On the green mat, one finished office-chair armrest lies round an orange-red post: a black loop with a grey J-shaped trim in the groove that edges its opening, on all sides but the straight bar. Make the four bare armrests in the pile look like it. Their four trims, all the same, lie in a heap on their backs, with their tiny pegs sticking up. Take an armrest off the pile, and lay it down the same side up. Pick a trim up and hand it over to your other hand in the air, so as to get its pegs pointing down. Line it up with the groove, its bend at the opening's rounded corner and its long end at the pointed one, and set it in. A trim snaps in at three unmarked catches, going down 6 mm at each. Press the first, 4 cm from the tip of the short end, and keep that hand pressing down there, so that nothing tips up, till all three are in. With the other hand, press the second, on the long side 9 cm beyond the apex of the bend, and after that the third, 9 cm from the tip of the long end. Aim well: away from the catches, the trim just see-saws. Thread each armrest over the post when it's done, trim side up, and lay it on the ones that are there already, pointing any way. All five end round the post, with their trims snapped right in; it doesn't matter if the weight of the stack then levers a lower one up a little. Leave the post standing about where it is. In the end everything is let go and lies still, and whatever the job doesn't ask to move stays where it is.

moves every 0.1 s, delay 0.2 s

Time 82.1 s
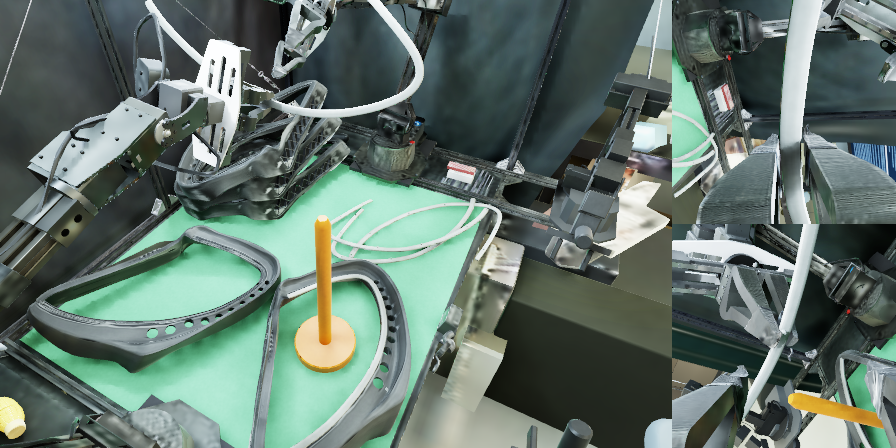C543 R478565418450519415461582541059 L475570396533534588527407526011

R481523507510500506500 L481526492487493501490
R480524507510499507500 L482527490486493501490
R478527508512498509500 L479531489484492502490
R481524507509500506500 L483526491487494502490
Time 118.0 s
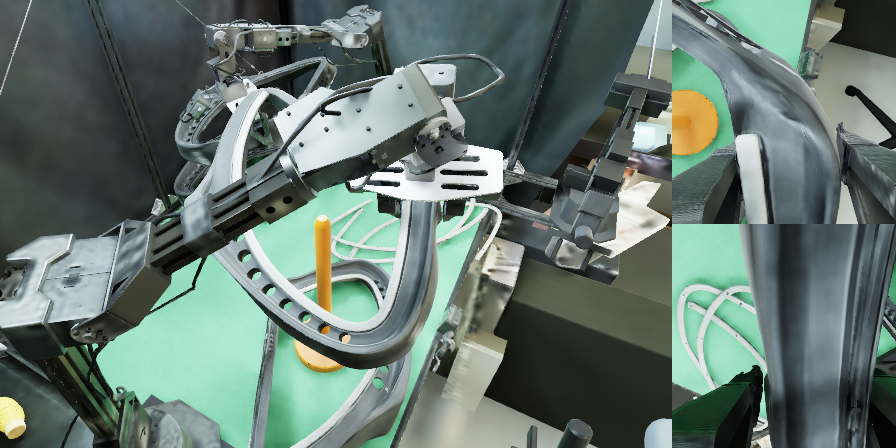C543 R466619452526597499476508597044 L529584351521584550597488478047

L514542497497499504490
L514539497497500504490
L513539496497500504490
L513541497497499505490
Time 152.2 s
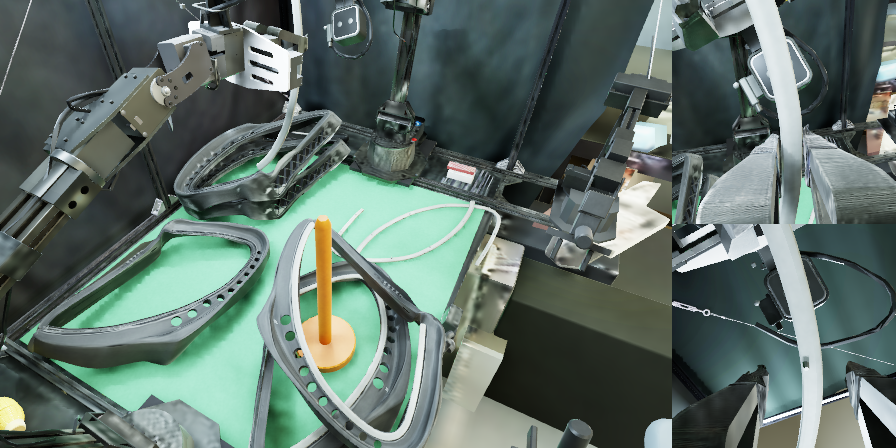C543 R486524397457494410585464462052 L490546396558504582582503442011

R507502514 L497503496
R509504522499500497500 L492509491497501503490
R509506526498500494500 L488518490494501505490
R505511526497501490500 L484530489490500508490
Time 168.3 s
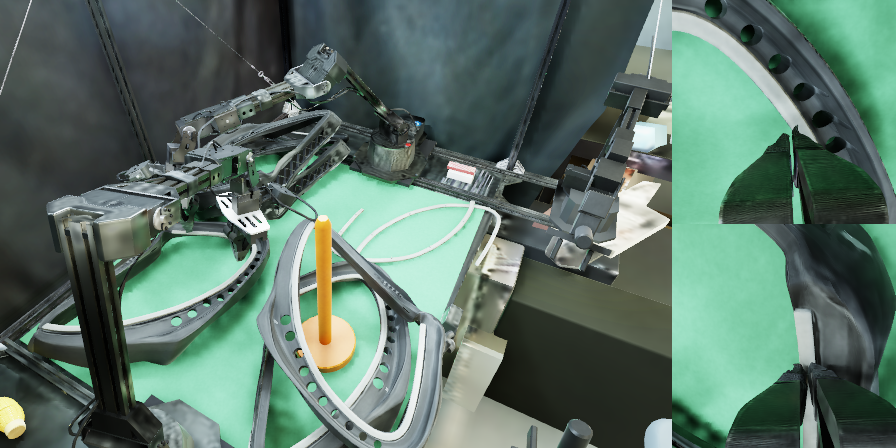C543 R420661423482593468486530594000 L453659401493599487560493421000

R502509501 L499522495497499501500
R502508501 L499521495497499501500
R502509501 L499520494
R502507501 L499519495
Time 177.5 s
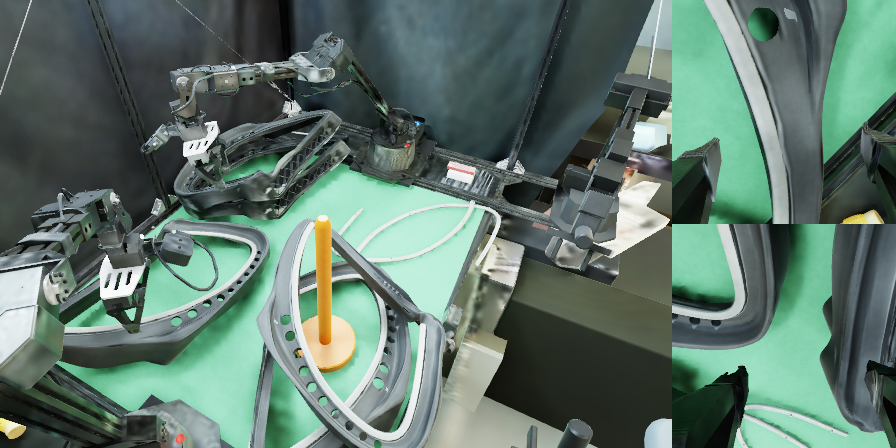C543 R443639443519598490496511599059 L416653362503599487523486404074

R513489517503503495500 L503505497
R510492514502503497500 L502504498
R507494512501503498500 L502504498
R505494511 L503503498
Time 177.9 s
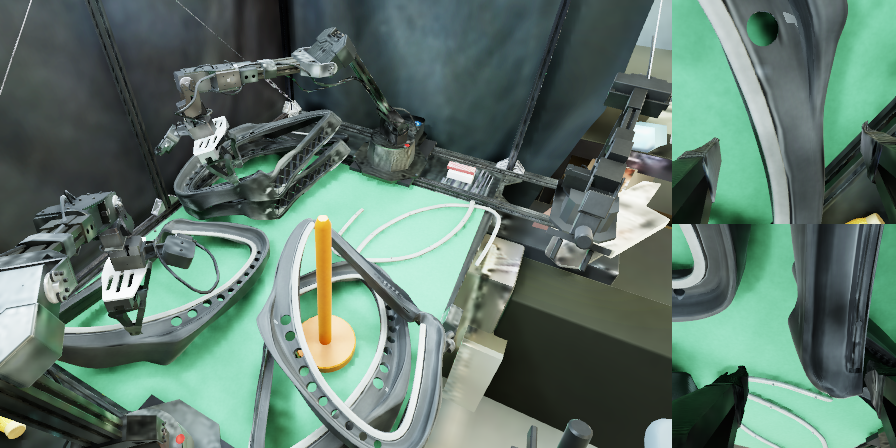C543 R449640448528596494498506600059 L416653362503599487523486404074

R504494509500502500500 L502503498
R503493508500502500500 L502503498
R501495507 L502502499
R500497506 L502501499
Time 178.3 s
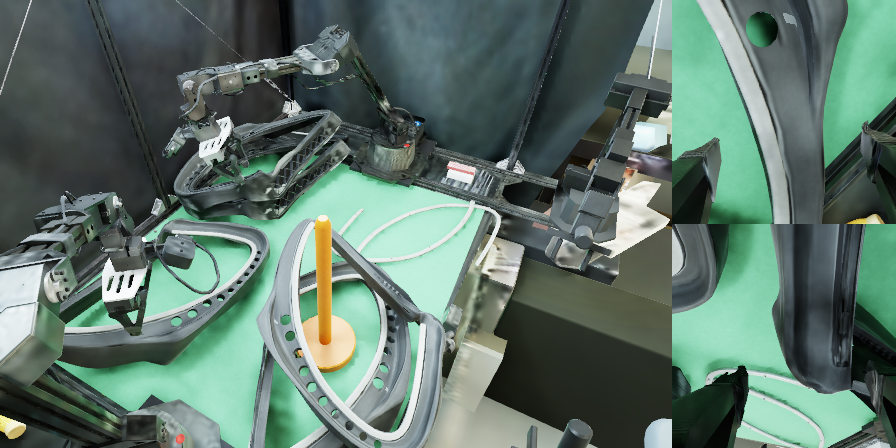C543 R451641450531595496499505600059 L416654362504599486523485404074

R499495505499502502500
R497492505499502502500
R497490504499502502500
R497490504499502502500
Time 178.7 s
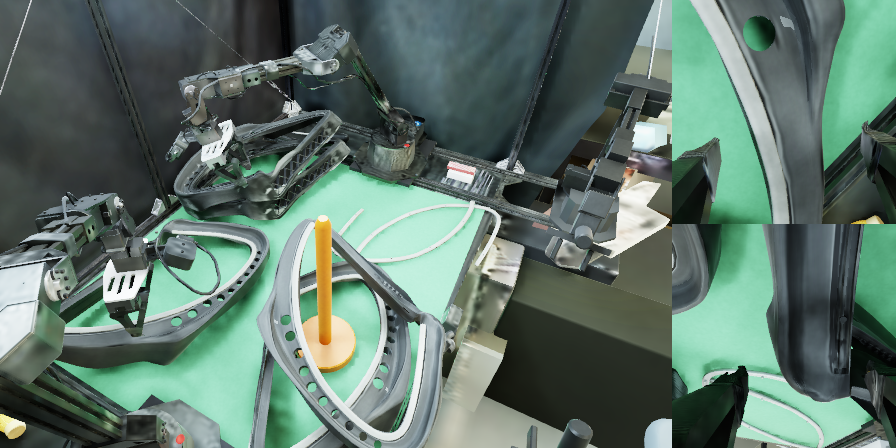C543 R452643451532595496499504600059 L416654361504599486522485404074

R497490504499502503500
R497490504499502503500
R498490504
R499495502
R500498501
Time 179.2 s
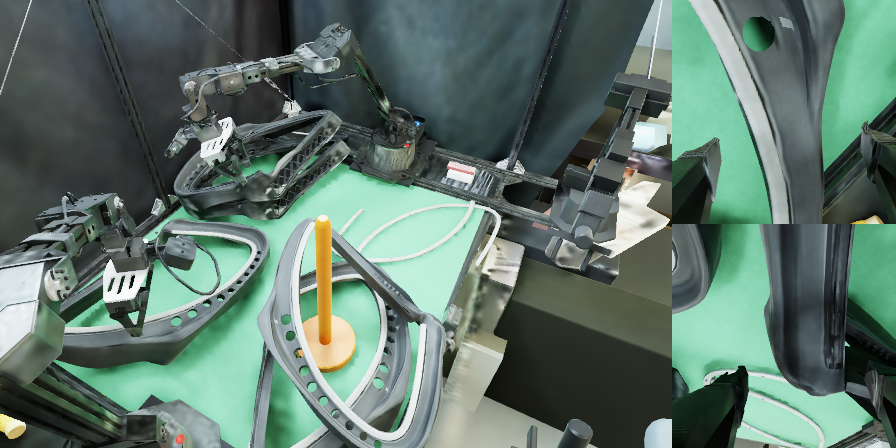C543 R451641451530595495500505600059 L416654361504599485522485404074

hold
hold
hold
hold
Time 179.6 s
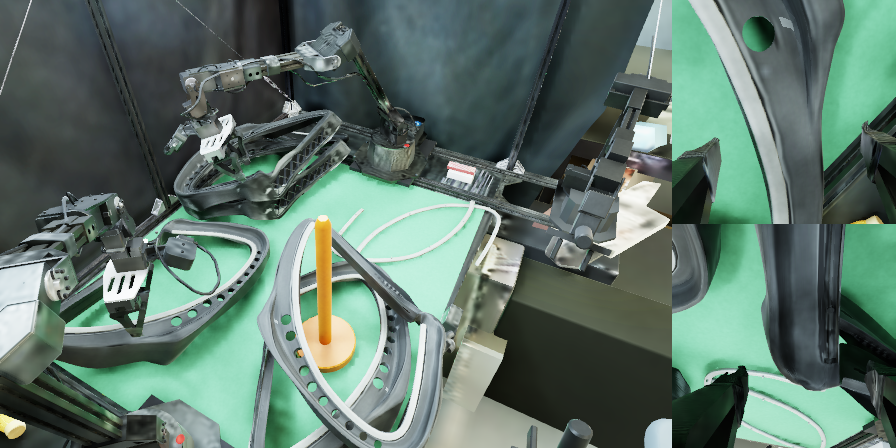C543 R451640452530595495501505600059 L416654361504599485522485404074

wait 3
R499502499 L501503499
R500505498 L500505500
R500512498 L500511499
R500517498 L500517498500501500500
R500522498 L500521498
R500526497 L501525497
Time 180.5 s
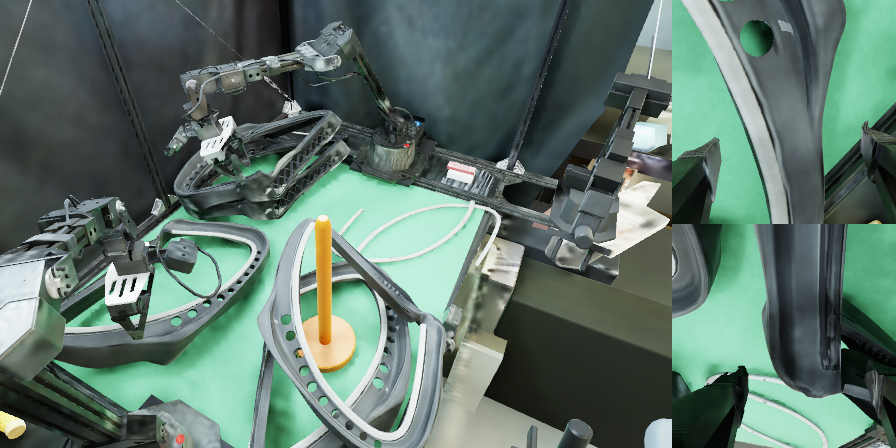C543 R451643451529596495502505600059 L417657361504599485522484404074

R501527497 L500524497
R501528498 L500523497
R502526498500498498500 L500518498
R502524498500498497500 L500515498
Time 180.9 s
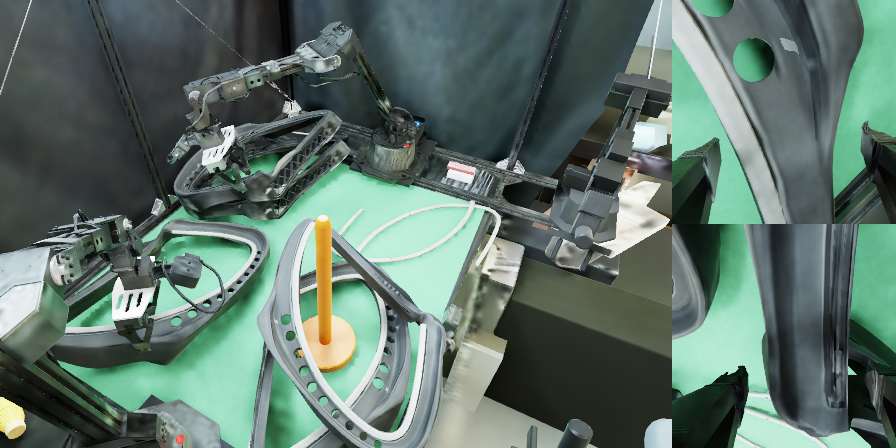C543 R450650451528596494503506600059 L417666360504599485521484403074

R502519497501498498500 L500510498
R503516498 L500507499
R502512498 L499504500
R503511498500498498500 L500502500
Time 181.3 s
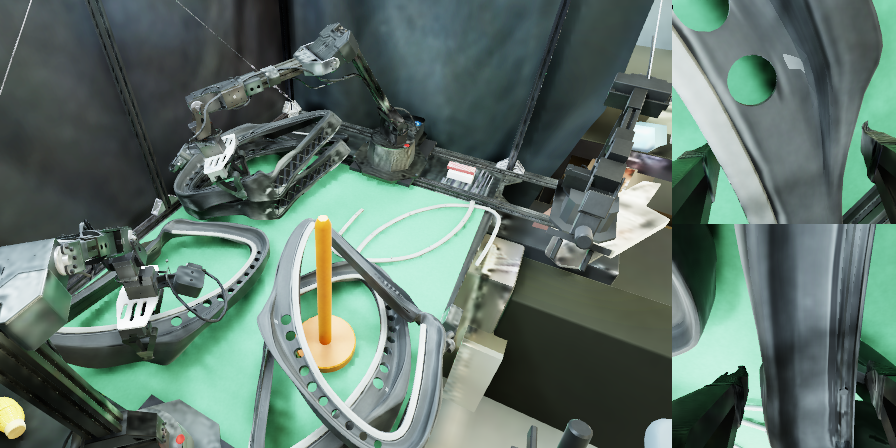C543 R450653451528596494502506600059 L417670359504599485521485403074

R503510498500498498460 L499501499500500501460
R502509498500499498460 L500502499500500501460
R502508498501499498460 L499501500500500501460
R502508499501498498460 L499500500500500500460
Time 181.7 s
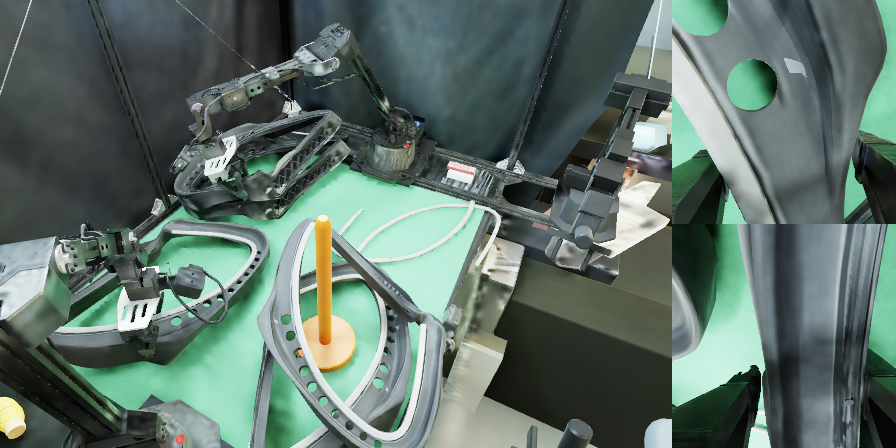C543 R450654451528596493502506600044 L417670359504599485521485403055

R502507499501499498460 L500501500500500500460
R502508499501499498460 L499500500500500500460
R501507499 L499499499
R502505499 L499497500
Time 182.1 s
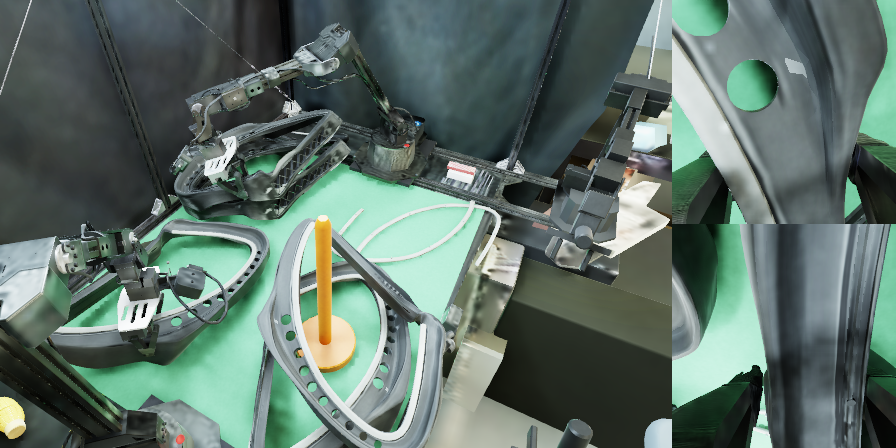C543 R450654451528596493502506600044 L417670359504599485521485403055

R503499500 L499491499
R503493499 L499484500
R505481499501499501490 L498473501
R507470498500499503490 L496463504
R510458496499500505490 L494454505504500502490
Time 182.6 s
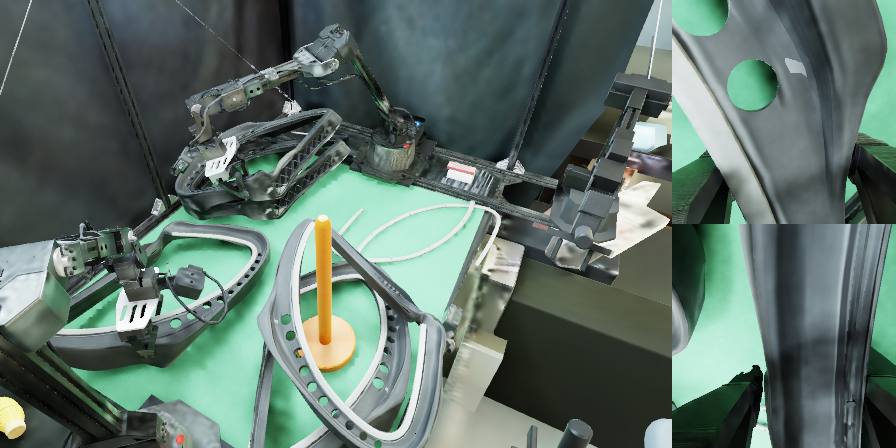C543 R452654451531595494501505600044 L418667357505598481520481404055

R513448495499500507490 L494449504504500502490
R513451496499500506490 L493451503504499501490
R512458497499500506490 L493455503504499501490
R508469498499500505490 L494464504504499501490
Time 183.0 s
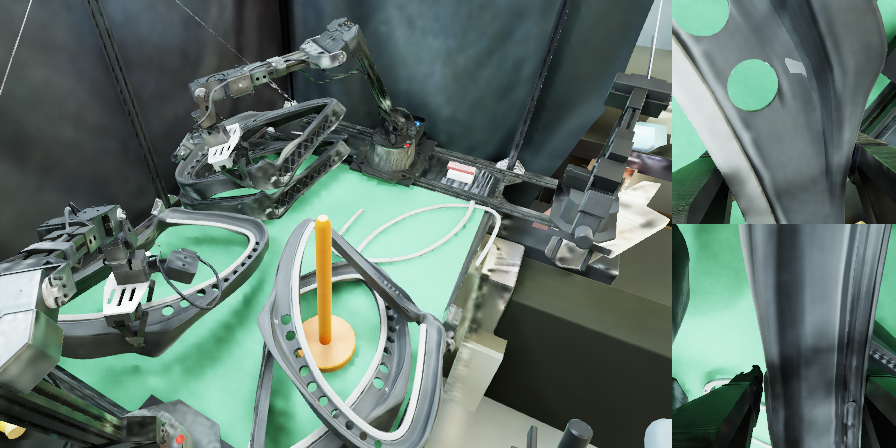C543 R456641450527596494500506600044 L417651355504598481520480404055

R505476499499501504490 L495472505504499501490
R502483499 L496482506504499501490
R502487499 L495488506504499502490
R501488499 L496491506504499501490
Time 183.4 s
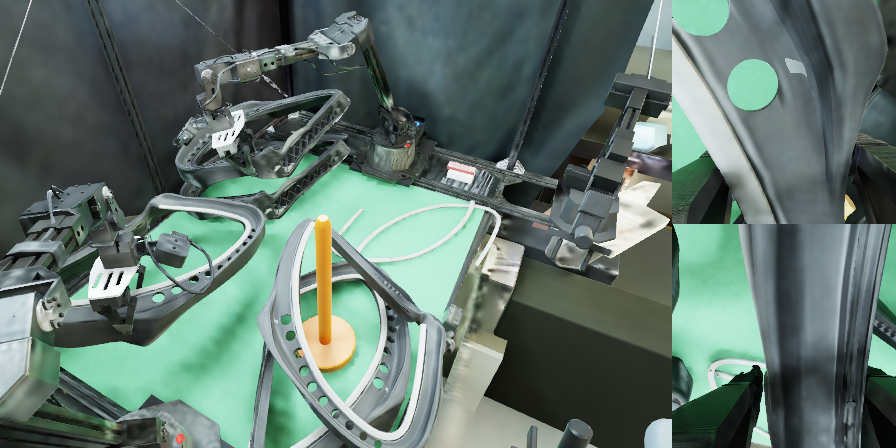C543 R457637450525597493500507600044 L417645355505598481520480404055

R501488499 L496491507504498501490
R501488499 L496491508505498501490
R500488498 L496492507505499501490
R501491499 L497494506503499501490
R500494499 L498497504
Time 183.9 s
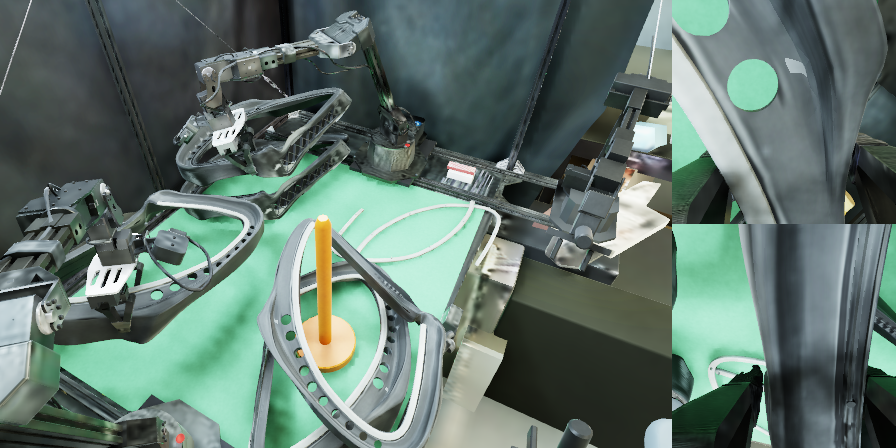C543 R457635450524597493501507600044 L416644355504598483520482404055

R499497499 L499498502
hold
hold
hold
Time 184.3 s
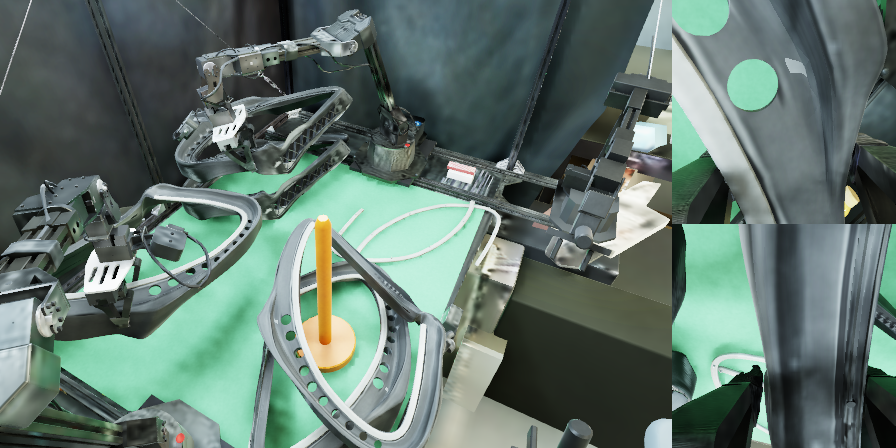C543 R457634450523597493501507600044 L416643356504599484521484403055

hold
L504496497
L507491494501499499490
L515481489501498498490
L522475484501497497490
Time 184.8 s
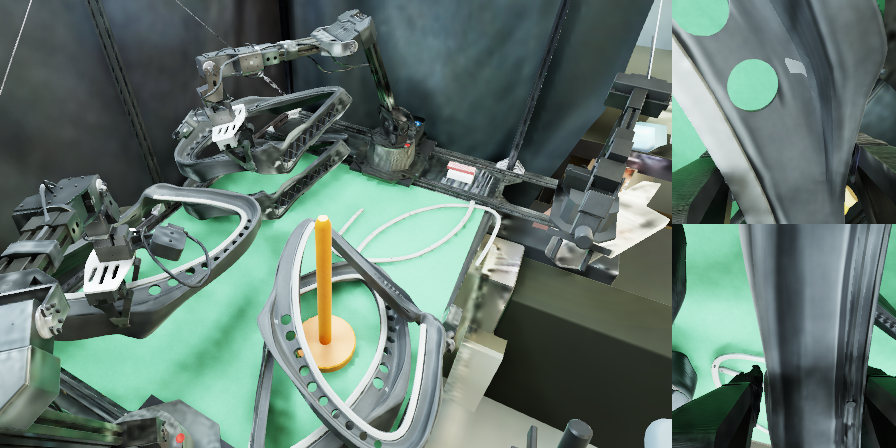C543 R457634450523597493501507600044 L416642355504599485522484404055

L520478486501498498490
L522478486501499497490
L523476484500498497490
L526473482500498497490
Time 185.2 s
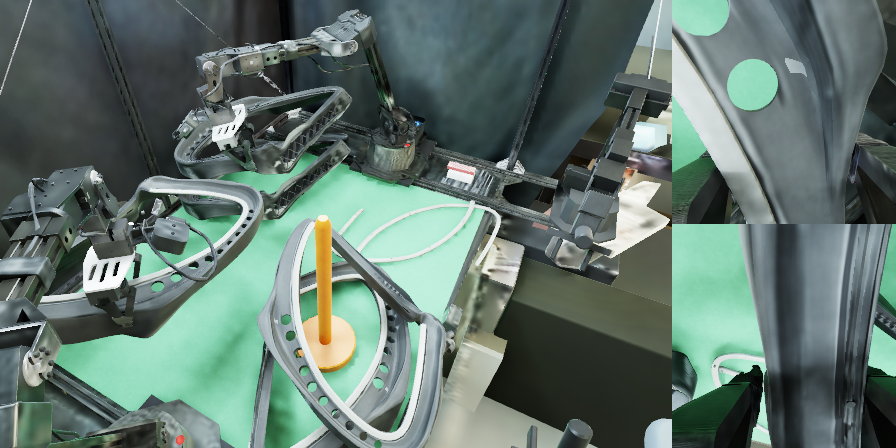C543 R457634450523597493501507600044 L424632350507599487526485405055

L520480487
L520479489500499497490
L522476487500497497490
L526472486501497497490
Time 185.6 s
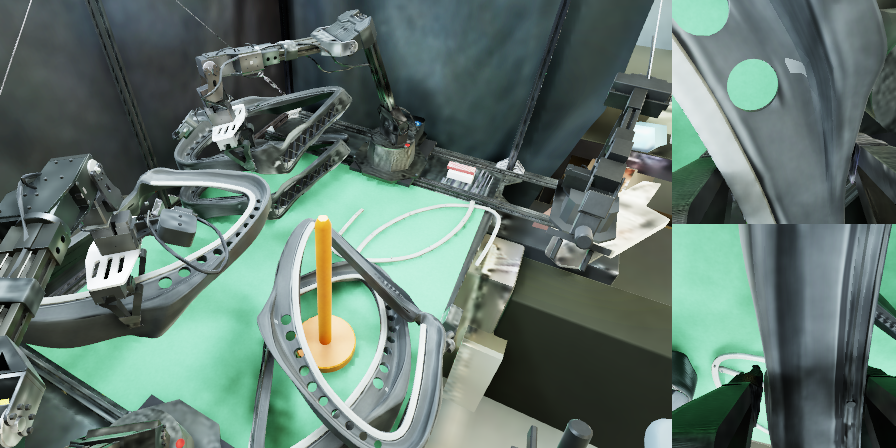C543 R457634450523597493501507600044 L430625345510599488529485405055

L520480490
L519478492501500498490
L521475492500498497490
L524469491501496497490
